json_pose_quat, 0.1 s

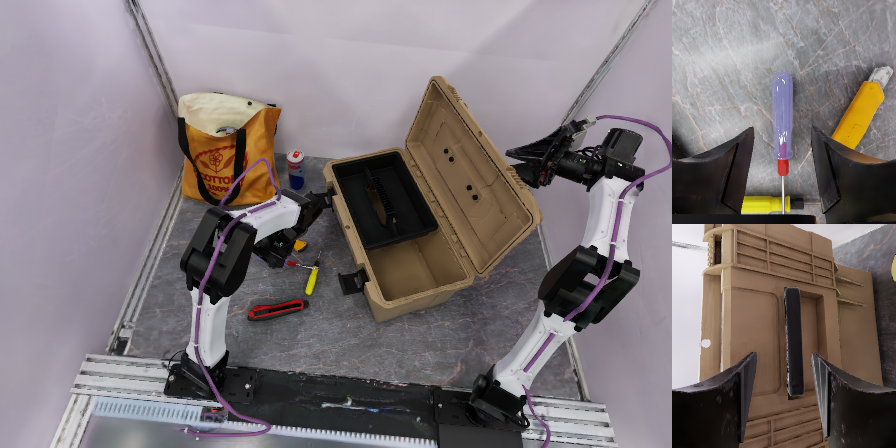R 483 -336 330, 58 79 -20, 9 -31 -95, 55. L 335 219 43, 8 55 -83, 99 -17 -1, 55. Camera -144 30 953, 55 3 -84, 9 -100 3
{"right": {"position": [0.483, -0.336, 0.330], "rotation": [0.571, -0.761, 0.145, -0.272], "gripper": 0.055}, "left": {"position": [0.335, 0.219, 0.043], "rotation": [0.193, -0.733, -0.614, -0.220], "gripper": 0.055}}

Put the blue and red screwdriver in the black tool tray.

{"right": {"rotation": [0.571, -0.761, 0.144, -0.273], "gripper": 0.054}, "left": {"position": [0.336, 0.223, 0.027], "rotation": [0.191, -0.728, -0.621, -0.219], "gripper": 0.054}}
